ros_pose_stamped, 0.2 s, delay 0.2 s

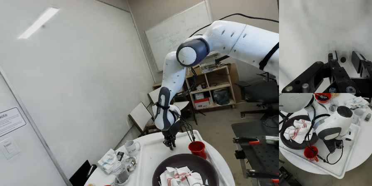R 562 -218 26, -2 1 -100, 38 93 0, 32. Camera 301 570 649, 40 -89 -21, -88 -32 -34
pose: {position: {x: 0.5617, y: -0.2184, z: 0.0256}, orientation: {x: -0.193, y: -0.981, z: -0.002, w: 0.011}}
gripper: {position: 0.0319}

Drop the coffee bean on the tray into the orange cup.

pose: {position: {x: 0.5705, y: -0.2222, z: 0.0151}, orientation: {x: -0.193, y: -0.981, z: -0.001, w: 0.002}}
gripper: {position: 0.0323}
